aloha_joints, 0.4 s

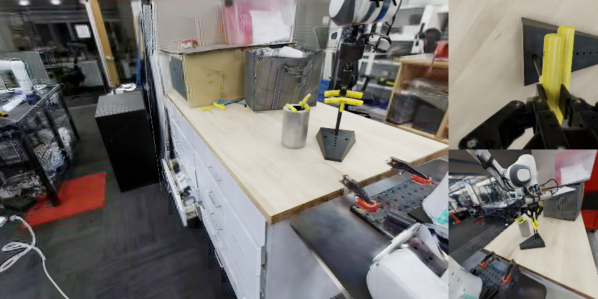R joints 2 5 -21 -135 4 139 -63, 479 -168 208, 0 0 -100, -63 78 0, 19. Camera -114 562 445, 82 -32 -48, -40 -92 -6
[0.032, 0.086, -0.370, -2.349, 0.072, 2.433, -1.096, 0.22]

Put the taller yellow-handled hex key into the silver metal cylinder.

[0.031, 0.003, -0.371, -2.326, 0.018, 2.330, -1.058, 0.00]
